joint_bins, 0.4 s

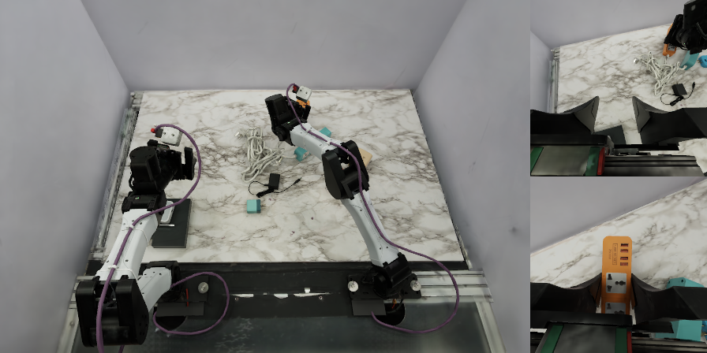R joints 30 152 125 -11 51 34, 609 -87 45, 81 -42 -40, -48 -88 -4, 50. L joints 1 58 34 4 15 5, 340 275 186, 91 -23 -34, -24 -97 -1, 67. Camera -168 41 960, 49 -1 -87, -1 -100 0

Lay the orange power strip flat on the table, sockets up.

127 128 126 130 128 128 21 128 129 128 128 128 128 194
